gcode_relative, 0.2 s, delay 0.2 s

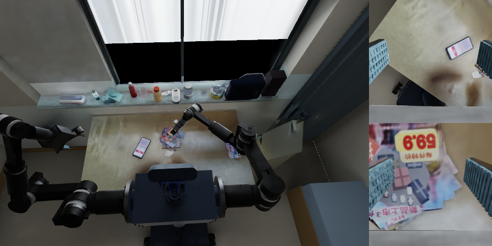R 565 -14 67, 22 21 -95, 70 -72 0, 68. L 301 485 499, 32 -1 -95, 61 -76 21, 84. Camera -133 -28 1413, 49 -3 -87, -5 -100 1

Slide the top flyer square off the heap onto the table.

T1 G91 G1 X-1.1 Y0.2 Z-1.6 A-0.2 B0.1 C0.0 S66.8
